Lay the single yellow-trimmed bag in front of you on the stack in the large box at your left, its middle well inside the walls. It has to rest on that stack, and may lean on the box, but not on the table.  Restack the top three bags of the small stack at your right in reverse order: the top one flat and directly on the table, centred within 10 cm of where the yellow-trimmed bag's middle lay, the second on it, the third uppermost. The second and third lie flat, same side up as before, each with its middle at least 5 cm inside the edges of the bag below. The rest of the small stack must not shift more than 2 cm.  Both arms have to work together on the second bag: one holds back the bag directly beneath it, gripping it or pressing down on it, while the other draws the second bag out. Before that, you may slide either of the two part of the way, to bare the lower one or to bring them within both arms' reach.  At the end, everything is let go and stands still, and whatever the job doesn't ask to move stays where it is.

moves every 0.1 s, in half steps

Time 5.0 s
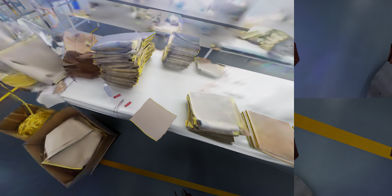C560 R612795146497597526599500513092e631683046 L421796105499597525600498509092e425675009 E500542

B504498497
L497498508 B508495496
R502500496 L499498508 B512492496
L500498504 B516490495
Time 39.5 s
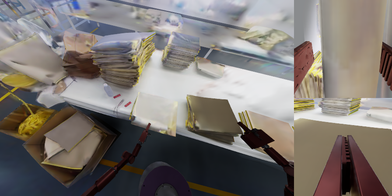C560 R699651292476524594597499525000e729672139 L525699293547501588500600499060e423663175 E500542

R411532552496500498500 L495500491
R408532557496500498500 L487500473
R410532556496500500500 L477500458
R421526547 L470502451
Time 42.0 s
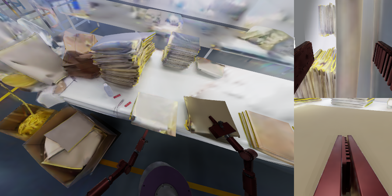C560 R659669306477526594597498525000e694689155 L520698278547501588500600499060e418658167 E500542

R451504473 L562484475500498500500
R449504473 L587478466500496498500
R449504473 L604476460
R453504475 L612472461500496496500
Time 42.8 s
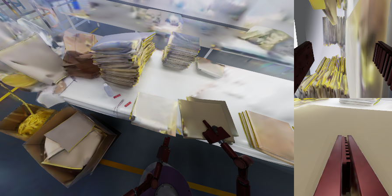C560 R642668297476528593597499525000e680691149 L565687263541501591499600500060e453680154 E500542

R524468499 L619470465
R557472508 L619470467500496498500
R582478515 L617470467
R607490520 L617470469500496498500
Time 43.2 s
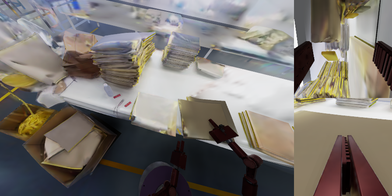C560 R655663299476528593597499525000e689689152 L590681256539501592500600499060e478686149 E500542

R621498523 L618470471
R627502522 L614470476500496498500
R627502524 L610472478
R627502524e569474509 L597478489500496500500
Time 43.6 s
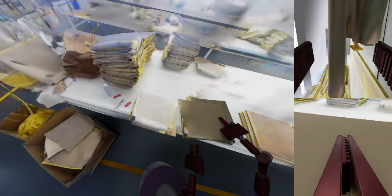C560 R682664304476528593597499526000e708684153 L614676251536502593500600498060e501686149 E500542

R629500524e561474509 L586484499
R627500522 L565490505e557496542
R625500523 L547494511e538500550
R611502520 L531496511
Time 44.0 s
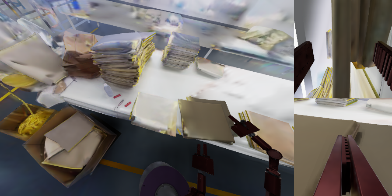C560 R709664309476528593597499525000e720679155 L627675252535502594500600498060e513684156 E500542

R595500518 L519496508
R564500513 L510500503
R539498508 Le495504531
R516500502 Le493506529
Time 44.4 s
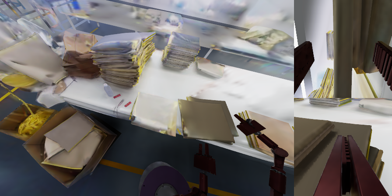C560 R721664312477528593597499525000e724676157 L629674252535501594500600498060e515684160 E500542

hold
hold
hold
hold
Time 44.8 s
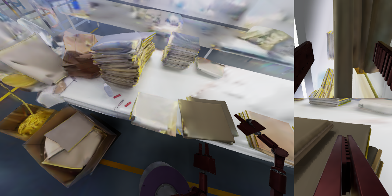C560 R722664312477528593597499525000e724676157 L629674253535501594500600499060e515685161 E500542

hold
R502508500 L501500508
R502516500 L504500516
R504532500 L509500527
R504542500 L512500537e510500551
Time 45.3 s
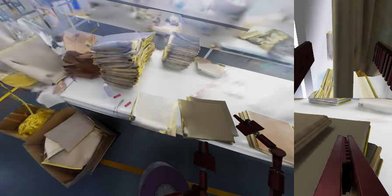C560 R723668312477528593597498525000e723677157 L630674257535501594500600498060e517684164 E500542

R504546500 L515500547e511498565
R504548500 L520498552
R502538500 L517498544
R500526500 L512496537
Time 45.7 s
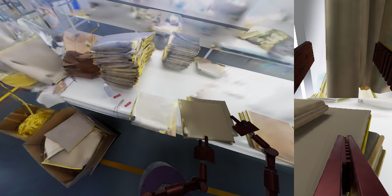C560 R724676312477527593597499524000e721678155 L634674266535501594500600499060e519684174 E500542

R500516500 L509498525e503496548
R500510498 L506500515e497496549
R498506498 L503498508500500500460
R498506500 L500500502500500500460
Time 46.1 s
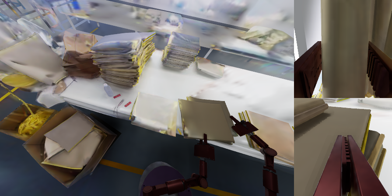C560 R724677312477527594597499524000e720679155 L635674269535501594500600498032e520683180 E500542

R498506500 L500500500500500500463
R500504498 L500500500500500500475
L500500500500500500480
L500502500500500500480
L500500500500500500480
R498504500
hold
R498504498
R500504498
hold
R498504500
R498504500
R500504498
R500504498 L496502500
L490504501
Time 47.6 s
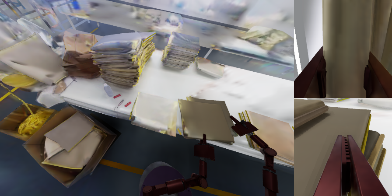C560 R724677312477527594597499524000e720679155 L634674269535501594500600499021e518683181 E500542

R498504500 L470504503
R498504500 L454506505e452512521
R500504498 L432506507e430516526
R500504498 L415506511
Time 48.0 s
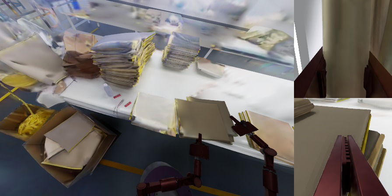C560 R724677312477527594597499524000e720679155 L623674271536501593500600499021e507686184 E500542

R498504500 L401506515
R500504500 L393504514
R500504498 L389504514
R498504498 L387506515
